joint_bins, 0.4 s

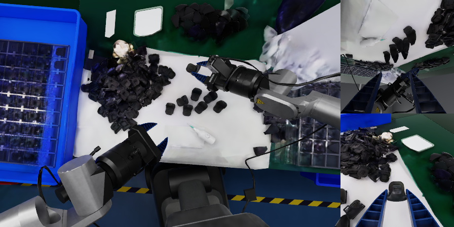R joints -68 -68 87 -93 77 -6 65, 514 -128 118, 54 59 -60, 75 -67 2, 36. L joints -103 84 -102 -140 -107 -28 67, 311 57 216, 26 -55 -79, 90 43 0, 54. Camera 341 15 798, 4 0 -100, -21 -98 0

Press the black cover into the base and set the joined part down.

168 155 90 162 118 123 92 59 128 128 128 128 128 128 128 135
